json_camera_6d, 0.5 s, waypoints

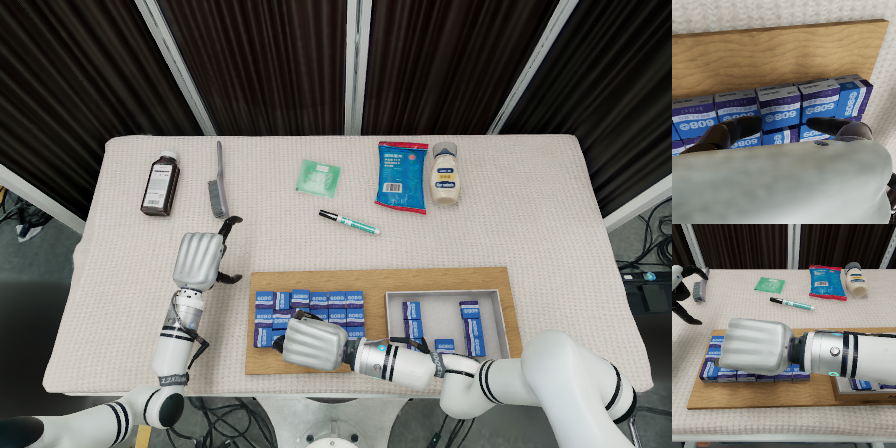R -69 220 796, -27 14 95, -96 -8 -26, 38, tips -3 95 121, -14 130 140, -19 78 87, -34 80 74, -52 78 70. L -198 51 831, 56 -9 82, 5 -99 -14, 105, tips 9 67 142, 20 161 140, 24 79 86, 38 78 74, 53 77 64. Camera 873, 0 -40 -92
{"right": {"position": [-0.069, 0.220, 0.796], "rotation": [-0.043, 0.987, -0.153, -0.963, -0.082, -0.258], "gripper": 0.038, "thumb": [-0.003, 0.095, 0.121], "index": [-0.014, 0.130, 0.140], "middle": [-0.019, 0.078, 0.087], "ring": [-0.034, 0.080, 0.074], "little": [-0.052, 0.078, 0.070]}, "left": {"position": [-0.198, 0.051, 0.831], "rotation": [-0.825, -0.122, 0.552, 0.052, -0.989, -0.141], "gripper": 0.105, "thumb": [0.009, 0.067, 0.142], "index": [0.020, 0.161, 0.140], "middle": [0.024, 0.079, 0.086], "ring": [0.038, 0.078, 0.074], "little": [0.053, 0.077, 0.064]}}

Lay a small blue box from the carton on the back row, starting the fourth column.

{"right": {"position": [0.019, 0.215, 0.773], "rotation": [-0.037, 0.988, -0.148, -0.979, -0.066, -0.194], "gripper": 0.045, "thumb": [-0.003, 0.096, 0.121], "index": [-0.014, 0.130, 0.140], "middle": [-0.019, 0.078, 0.087], "ring": [-0.034, 0.080, 0.074], "little": [-0.052, 0.078, 0.070]}, "left": {"position": [-0.198, 0.051, 0.831], "rotation": [-0.825, -0.122, 0.552, 0.052, -0.989, -0.141], "gripper": 0.105, "thumb": [0.009, 0.067, 0.142], "index": [0.020, 0.161, 0.140], "middle": [0.024, 0.079, 0.086], "ring": [0.038, 0.078, 0.074], "little": [0.053, 0.077, 0.064]}}
